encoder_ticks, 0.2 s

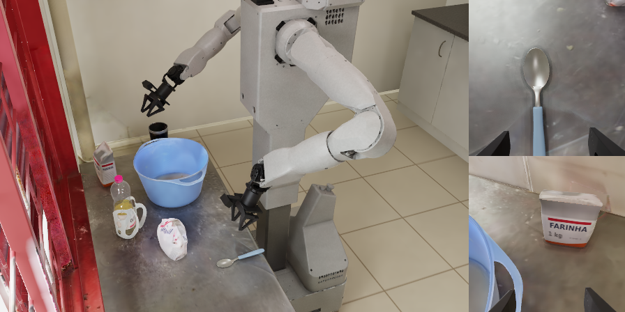R joints 22 -69 10 122 -64 -19 -15, 484 -315 290, 77 28 -58, 34 -94 -1, 44. L joints 38 87 -93 -127 99 3 -42, 313 362 171, 43 2 -90, 8 -100 2, 50. Torso joints -148. Base. Head 0 61. Camera 755 1528 1307, -28 -77 -56, -94 34 0
2299,1265,2161,3435,1321,1832,1877,44,2475,3034,986,605,3177,2083,1574,50,-148,0,0,2048,2048,2737

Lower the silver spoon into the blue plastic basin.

2299,1265,2161,3435,1321,1832,1877,45,2467,3034,977,610,3184,2074,1569,51,-148,0,0,2048,2048,2737
